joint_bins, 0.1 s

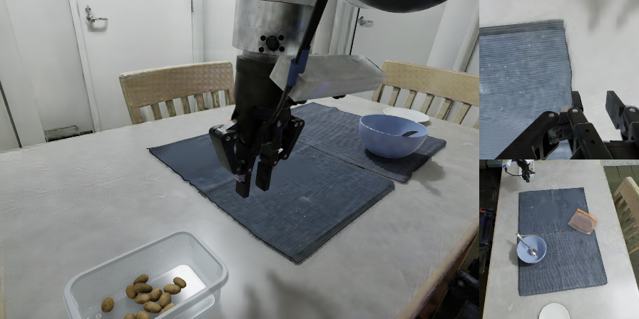R joints 1 16 29 -138 -15 154 43, 429 273 99, 0 5 -100, 5 100 5, 32. Camera 186 514 314, 67 -59 -46, -64 -77 5

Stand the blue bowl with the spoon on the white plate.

123 124 124 124 128 128 122 91
